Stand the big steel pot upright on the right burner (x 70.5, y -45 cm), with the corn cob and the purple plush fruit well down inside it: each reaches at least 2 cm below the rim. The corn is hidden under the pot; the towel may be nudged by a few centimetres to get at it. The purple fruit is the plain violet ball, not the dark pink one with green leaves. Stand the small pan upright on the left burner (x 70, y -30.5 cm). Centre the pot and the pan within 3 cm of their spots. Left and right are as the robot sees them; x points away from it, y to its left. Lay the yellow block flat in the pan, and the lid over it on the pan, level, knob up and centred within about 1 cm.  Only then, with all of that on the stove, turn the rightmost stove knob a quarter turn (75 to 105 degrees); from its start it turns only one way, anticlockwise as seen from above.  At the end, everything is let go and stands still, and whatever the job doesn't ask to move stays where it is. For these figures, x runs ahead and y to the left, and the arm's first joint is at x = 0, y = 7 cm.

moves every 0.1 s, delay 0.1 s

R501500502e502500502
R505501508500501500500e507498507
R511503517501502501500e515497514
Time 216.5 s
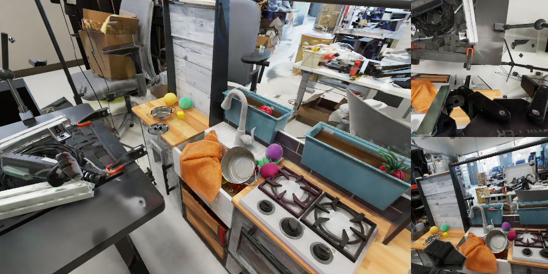C536 R413513407471596501430478568089e362415315

R519506530502504502500e526496525
R527509543502507503500e537495537
R535514554501509503500e547497549
R542522562501511504500e555501560
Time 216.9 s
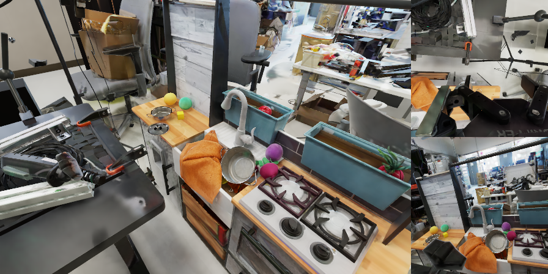C536 R417516413471596504432477569089e368414320

R549531569500512503500e560507570
R555542573499513503500e563515578
R559554574498514502500e563524585
R562565574497515500500e561535589
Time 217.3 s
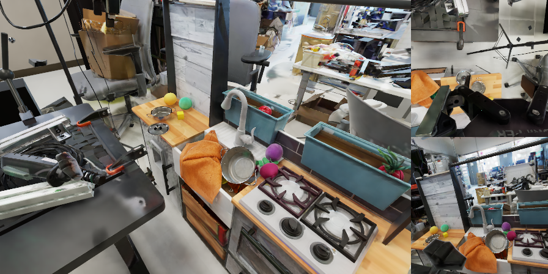C536 R430525430471595508440475576089e382415337

R564576572496515498500e556545591
R564584568495514496500e550555591
R562591563494514495500e543564589
R560595557494513493500e535572584
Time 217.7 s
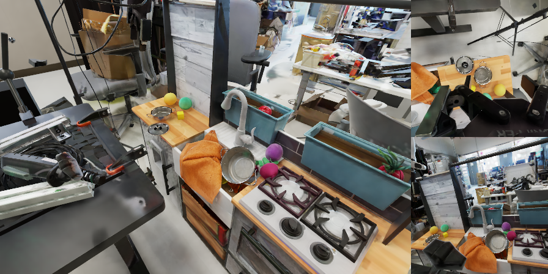C536 R447547447475596509450479584089e397426360

R556597551494511491500e528578577
R552596544495510489500e521581569
R546592538495508489500e514581560
R541586533496507489500e509579551
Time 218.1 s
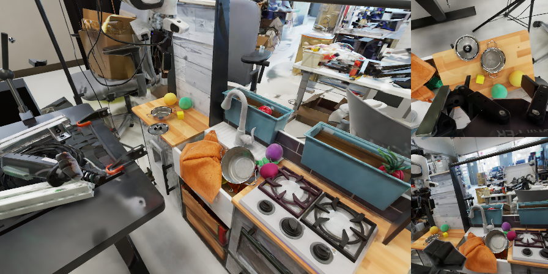C536 R461576459484599505458489590089e405445381

R535577528496505489500e505575542
R530567524497504489500e502568534
R525555521498503491500e500559526
R520542518499502492500e499548519
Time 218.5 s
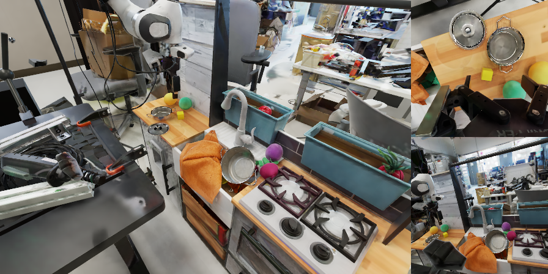C536 R469600463494600500461497592089e406464393

R516527515500502494500e499535512
R513513513501502496500e500522507
R510503511
R508498509
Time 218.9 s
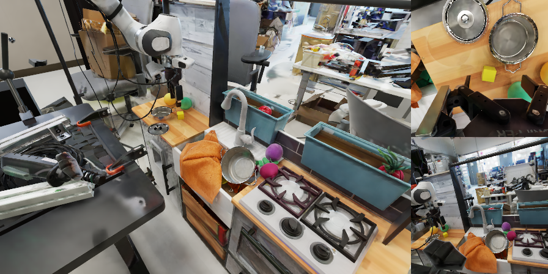C536 R471609465499600499461501592089e406474397

R507497507
R506498506
R505499505
R504500505
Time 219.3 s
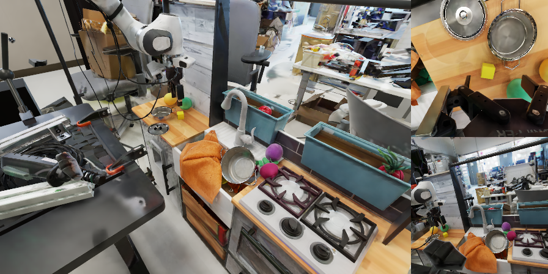C536 R472608466500600500461500592089e406474397

R502501503
R500502502
R500501500
hold
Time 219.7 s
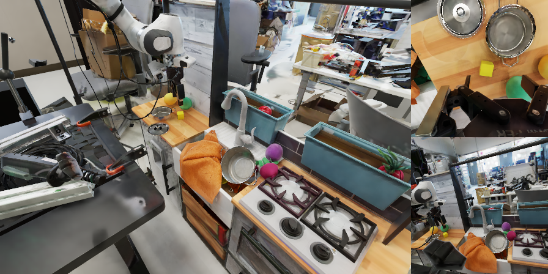C536 R473608468500600500463500593089e406475397

hold
hold
hold
hold
R498499499
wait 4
R503510497500507501461
R506521495500513501461
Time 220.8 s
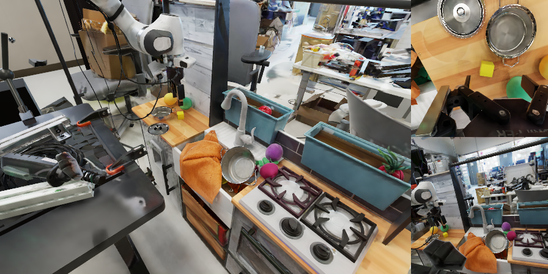C536 R473609467500600500463500593088e406476397

R507522495500512500464
R508527497500509499473
R508527499500507499482
R509525501501505499491
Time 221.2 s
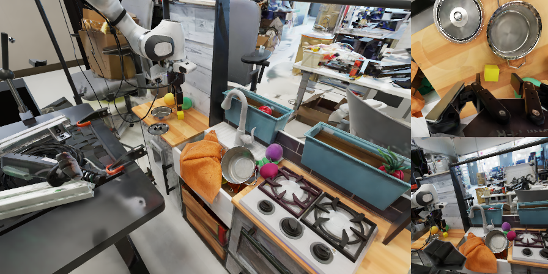C536 R474614465499600499474501596054e407479398

R509519502501504499500
R509517503501502499500
R508515504
R507514504
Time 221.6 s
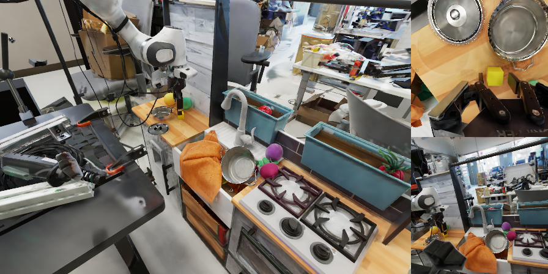C536 R474619465499600498477501597050e407483398

R506515504
R505515503
R505515503
R505513503
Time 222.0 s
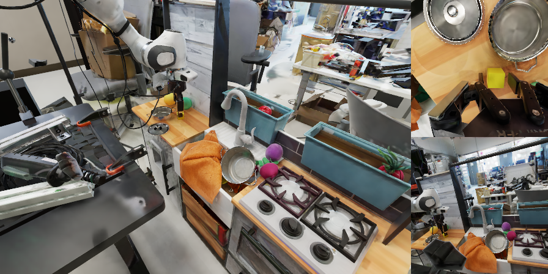C536 R475622465499600498477502597050e408486399

R505510503
R505507504
R505505504
R504504503
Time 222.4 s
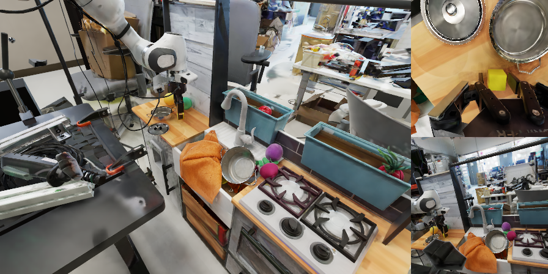C536 R475624465499600498477502597050e408488399

R504504503
R503504502
R503504502
R502502502
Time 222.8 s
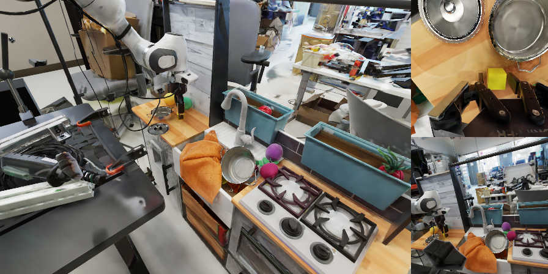C536 R475624465499600499477501597050e409489398

R501501502
hold
hold
hold
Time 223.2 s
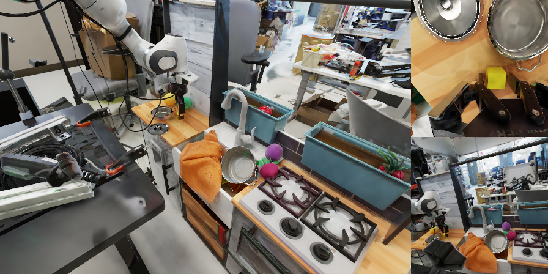C536 R476625466499600500477500597050e409490398

hold
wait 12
R500500499500500499460
R500500499500500499460
R499500499500500500460
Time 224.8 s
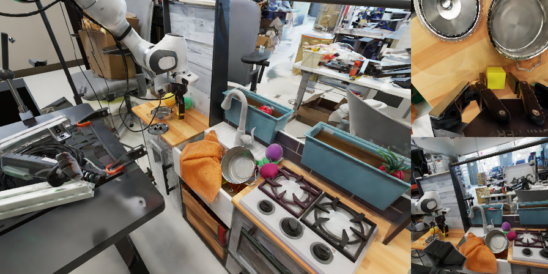C536 R476625466499600500477500597048e409490398

R499500498500500500462
R499500498500500500470
R499500498500500500471
R499500498500500500471
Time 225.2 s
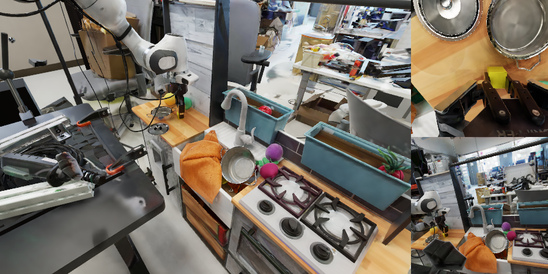C536 R476625466500600500477500597030e409490398

R499500498
R499500498
R499500498
R499500498
R494478499
R490457500
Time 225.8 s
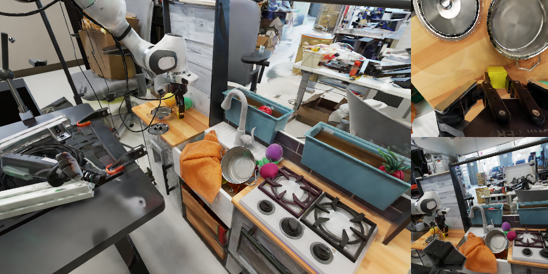C536 R476625466500600500477500597030e409488398

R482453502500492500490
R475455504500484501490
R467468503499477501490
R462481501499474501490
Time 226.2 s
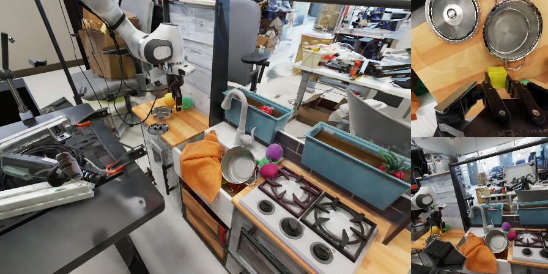C536 R472615467501600500470500595027e406480398

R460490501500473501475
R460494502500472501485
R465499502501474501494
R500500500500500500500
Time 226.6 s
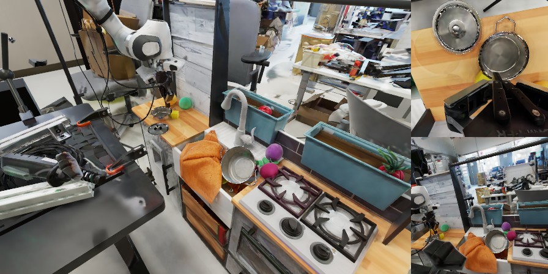C536 R461613468500600499449501586000e402474399

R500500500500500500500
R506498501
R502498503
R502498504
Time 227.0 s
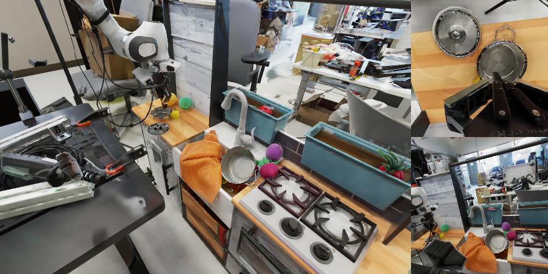C536 R458614467501600498444502583000e400473399

R502498505
R502497505
R507497505501506500540
R512498504501513500540
R516498504501520500540
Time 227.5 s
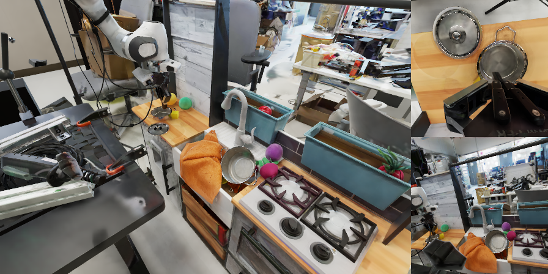C536 R458614467501600498446502584006e400473399

R518498505501523501535
R518500506501524501526
R518502507501525501517
R518504507501525501509
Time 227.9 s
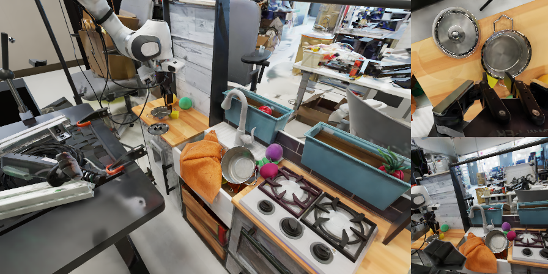C536 R463613466501600499464501593041e401473399

R517504507501525501500
R516504507500524502500
R514504507500521502500
R512504508500518502500
